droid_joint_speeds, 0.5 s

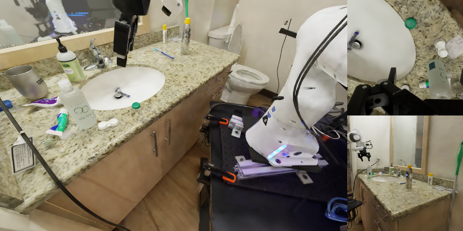R joints 4 -20 -5 -149 -3 146 -11, 486 -11 204, 30 -1 -95, -18 98 -6, 88. Camera 301 341 369, 9 -69 -71, -99 -17 4

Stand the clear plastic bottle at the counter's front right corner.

[0.07, 0.36, 0.14, 0.13, 0.08, 0.55, 0.21, 0.00]
